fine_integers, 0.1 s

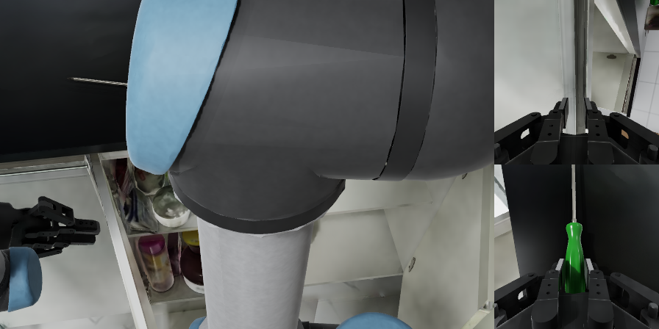R 531 -128 39, 23 48 -85, 89 -45 -1, 24. L 346 87 -37, -5 -88 -48, 4 -48 88, 20. Camera -114 -32 696, 56 -17 -81, -29 -96 0
53061,-12819,3948,-23581,-14404,-6722,2355,34609,8748,-3689,20667,59,-734,1962

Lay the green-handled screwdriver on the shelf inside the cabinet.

50475,-13866,6483,-22250,-15556,-6862,41,34607,8746,-3687,20679,59,-731,1949
